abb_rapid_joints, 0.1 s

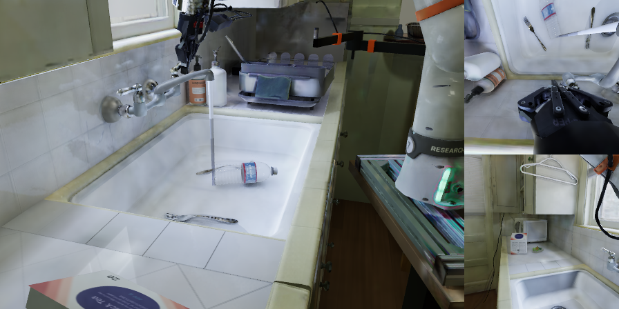R joints -26 24 -11 -99 10 135 -25, 584 -408 179, 18 -8 -98, 31 95 -3, 0. Camera 454 791 409, -1 -92 -39, -100 1 0
MoveAbsJ [-25.8,24.2,-11.1,-98.6,10.4,134.5,-24.7], vmax, fine, tool0;
g_MoveTo 0.3;

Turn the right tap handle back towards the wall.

MoveAbsJ [-26.3,25.8,-10.3,-95.3,11.9,132.5,-24.9], vmax, fine, tool0;
g_MoveTo 0.2;
